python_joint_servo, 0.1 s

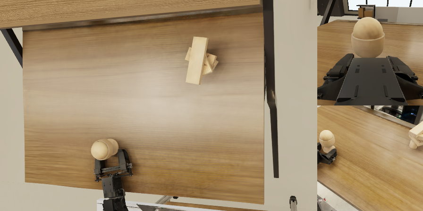R joints 66 42 68 53 -94 17, 209 140 18, 97 19 -14, 20 -98 0, 49. Camera 343 -265 807, -2 33 -94, -3 -94 -33
arm.servo_j([1.152, 0.726, 1.182, 0.931, -1.641, 0.301])
arm.gripper.move(0.049)

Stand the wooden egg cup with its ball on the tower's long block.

arm.servo_j([1.101, 0.717, 1.163, 0.889, -1.637, 0.284])
